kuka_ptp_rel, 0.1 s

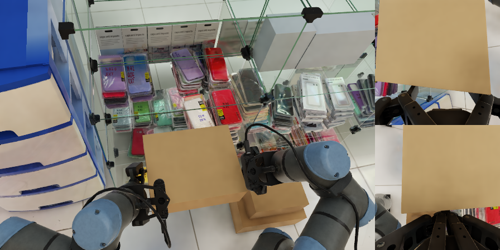R joints -50 -53 -88 -105 90 -53, 274 -273 555, 32 26 -91, 94 0 33, 1. L joints -121 -65 -91 -79 88 63, 279 -5 543, 45 -32 -83, -88 0 -48, 88. Camera 16 5 1319, 49 -18 -86, -20 -98 9

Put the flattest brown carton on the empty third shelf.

R: PTP_REL {A1 0.21, A2 -2.14, A3 4.92, A4 -2.69, A5 -0.19, A6 0.09}
R: GRIP(0.0)
L: PTP_REL {A1 0.13, A2 -1.57, A3 4.66, A4 -3.10, A5 -0.08, A6 0.10}
